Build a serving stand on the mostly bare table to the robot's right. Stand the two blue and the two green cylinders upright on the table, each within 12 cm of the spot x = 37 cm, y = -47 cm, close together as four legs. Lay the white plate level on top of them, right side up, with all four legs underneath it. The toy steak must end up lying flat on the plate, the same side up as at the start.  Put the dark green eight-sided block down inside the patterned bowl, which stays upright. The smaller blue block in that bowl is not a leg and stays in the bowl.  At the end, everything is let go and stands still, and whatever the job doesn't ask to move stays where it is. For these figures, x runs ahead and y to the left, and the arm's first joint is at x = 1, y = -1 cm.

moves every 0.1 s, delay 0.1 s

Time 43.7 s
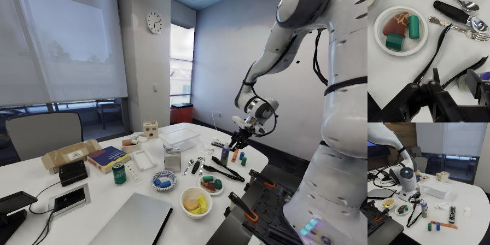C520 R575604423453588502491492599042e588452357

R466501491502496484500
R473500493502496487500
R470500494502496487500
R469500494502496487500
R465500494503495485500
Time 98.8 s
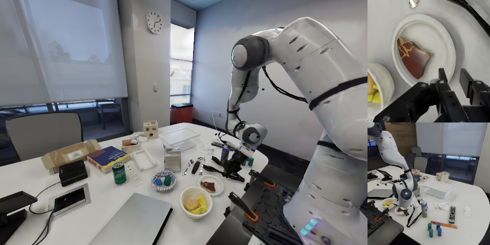C520 R565639402448584486580554526024e565476375

R500501494497506506500
R499502495497506506500
R499503495497505506500
R499504496497505505500
R499504497498505505500
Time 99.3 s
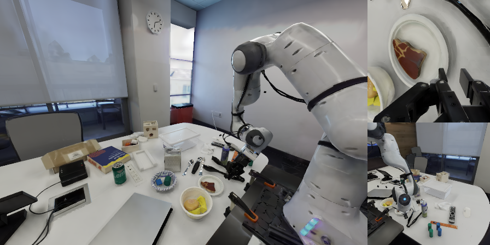C520 R568641401443581488579558518024e567480378

R497504498498504505500
R496501498498503505500
R495499499498502504500
R494497499499501504500
R493495499499500503500
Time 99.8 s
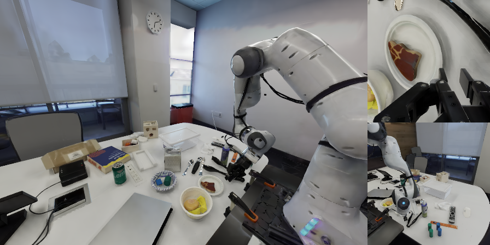C520 R569643400441580490579559515024e568482381

R493495499499500503500
R494494498499500503500
R495495498
R498496499
R500497499
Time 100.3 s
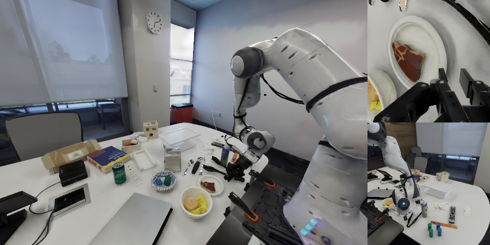C520 R567643400439579490578561514024e568482381

R501497499
R501498499
R501498498
R500498498
R500498497
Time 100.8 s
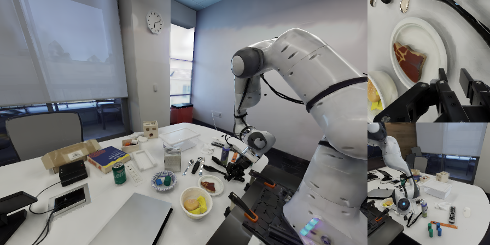C520 R568643401439578490577562514024e568482381

R500498497
R499499497
R499499498
R500498499
R500498500
hold
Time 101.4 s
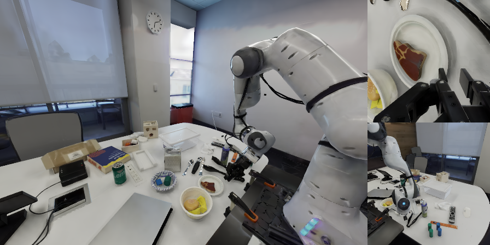C520 R568643400439579489577562515024e568482380

hold
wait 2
R492504499
R487509498
R483512497
R486512498
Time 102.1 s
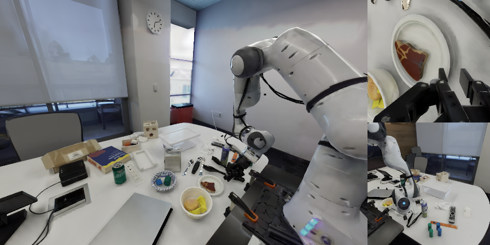C520 R566642400439578488577562514024e567482380

R488515500
R491516502
R492518503
R493520503
R494522503
